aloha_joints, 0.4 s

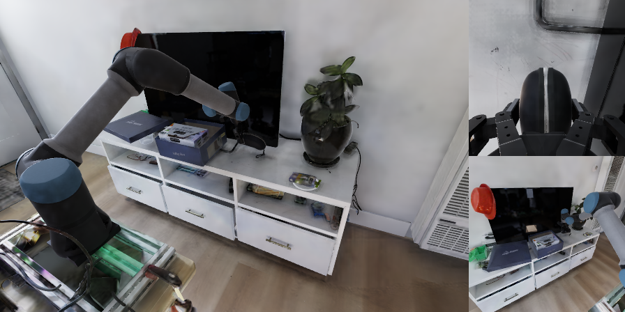R joints -193 -32 68 -136 -101 -109, 821 -107 115, 14 -23 -96, 99 10 12, 61. Camera -180 -632 698, 73 44 -52, 48 -87 -6
[-3.375, -0.562, 1.181, -2.381, -1.767, -1.904, 0.72]

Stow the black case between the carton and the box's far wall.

[-3.376, -0.573, 1.175, -2.361, -1.764, -1.896, 0.25]
